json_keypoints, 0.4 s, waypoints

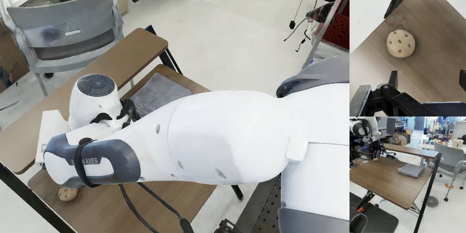R 747 247 79, 23 22 -95, 71 -70 1, 85. Camera 330 372 812, 35 -46 -81, -79 -61 0
{"arm": {"points": [719.1, 220.5, 192.9, 709.4, 284.5, 78.9, 784.4, 210.4, 79.7]}}

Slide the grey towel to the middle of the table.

{"arm": {"points": [718.8, 52.6, 196.5, 729.7, 102.4, 83.8, 770.2, 58.0, 84.1]}}
